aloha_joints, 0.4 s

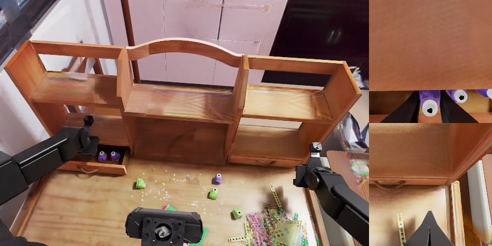R joints -27 68 51 -104 -74 -31 34, 435 -402 99, 62 0 -78, 0 -100 0, 0. L joints 49 -52 -70 86 76 31 -56, 481 346 44, 27 -1 -96, -1 -100 1, 25. Camera 1 -25 859, 62 3 -78, 8 -100 2
[0.855, -0.907, -1.225, 1.498, 1.326, 0.534, -0.984, 0.25, -0.474, 1.184, 0.889, -1.821, -1.285, -0.537, 0.595, 0.00]

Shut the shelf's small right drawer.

[0.838, -0.894, -1.230, 1.472, 1.325, 0.535, -0.973, 0.17, -0.474, 1.184, 0.890, -1.821, -1.285, -0.537, 0.595, 0.00]
